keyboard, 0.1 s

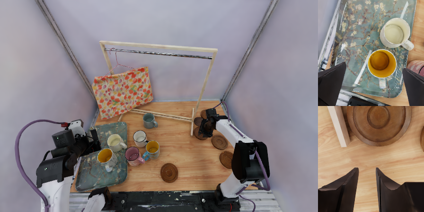R 272 785 417, -4 94 34, 91 17 -36, 29. L -366 592 263, -21 66 72, 96 0 29, 90. Camera 873, -2 75 66, 100 3 0

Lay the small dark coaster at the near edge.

R> d7 f1 w13 q1
